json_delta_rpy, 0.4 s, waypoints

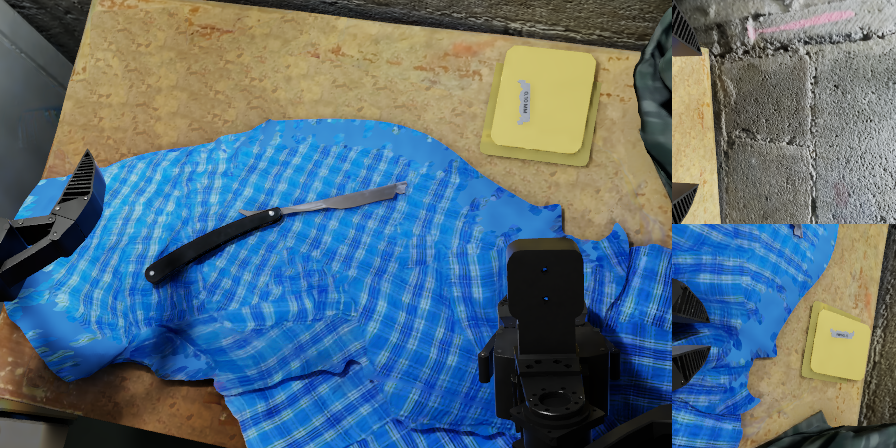R 323 -169 36, 57 14 -81, 24 -97 0, 19. L 364 233 190, 95 -12 -29, -13 -99 0, 94. Camera 178 -173 848, 21 23 -95, 22 -96 -18

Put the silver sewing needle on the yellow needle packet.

{"right": {"position": {"x": -2.0, "y": 1.4, "z": -7.3}, "rotation": {"roll": 0.2, "pitch": 0.3, "yaw": 0.1}, "grip": 0.00}}
